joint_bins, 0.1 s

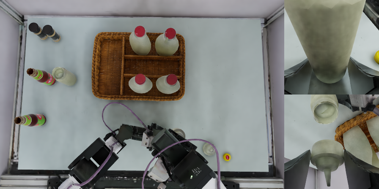R joints 46 93 100 -92 0 -101, 236 -116 231, 8 7 -99, 54 83 10, 56. L joints -44 133 45 84 56 4, 219 -101 29, -17 -99 -3, -99 17 -2, 58. Camera 302 1 1008, 11 0 -99, 1 -100 0

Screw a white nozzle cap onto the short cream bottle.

128 128 128 128 128 128 127 128 128 128 127 128 128 120
